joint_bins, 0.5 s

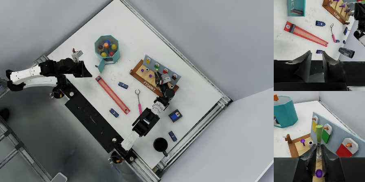R joints 5 127 71 56 -62 0, 505 -108 133, 39 92 1, 92 -38 -1, 9. L joints -31 35 43 -49 -2 -69, 172 174 201, 67 -34 -66, 36 -63 69, 29. Camera 116 -321 1487, 15 16 -98, 72 -70 0

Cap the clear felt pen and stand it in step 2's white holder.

128 129 128 129 128 128 0 128 128 128 128 128 128 85
